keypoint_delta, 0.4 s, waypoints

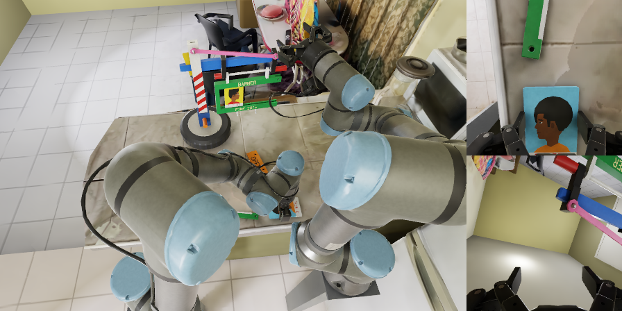R 161 474 761, -42 5 90, -85 32 -42, 87. L 149 940 400, 0 100 0, -8 0 100, 74. Camera 945, -2 83 56, 100 3 0

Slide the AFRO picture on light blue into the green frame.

R499491487484497500488515485 L499478500504500459497500540
